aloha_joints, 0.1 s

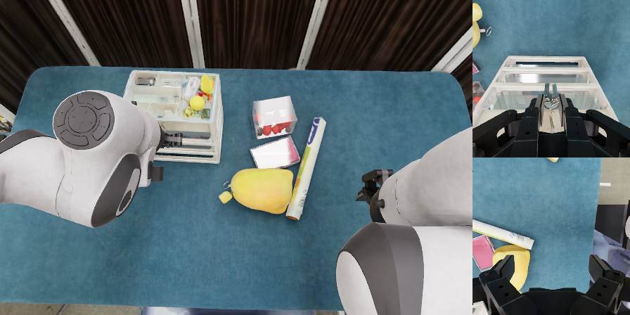R joints 1 -41 -1 -154 -1 113 45, 327 -253 317, 0 0 -100, -100 0 0, 85. L joints -12 -4 -1 -144 8 158 119, 522 134 224, 33 -2 -94, 5 100 0, 18. Camera 247 -34 858, 35 0 -94, 0 -100 0
[-0.206, -0.077, -0.013, -2.512, 0.134, 2.761, 2.068, 0.21, 0.010, -0.714, -0.018, -2.688, -0.017, 1.967, 0.786, 1.00]

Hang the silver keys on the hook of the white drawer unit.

[-0.200, -0.009, -0.004, -2.450, 0.128, 2.765, 2.091, 0.00, 0.010, -0.714, -0.018, -2.688, -0.017, 1.967, 0.786, 1.00]
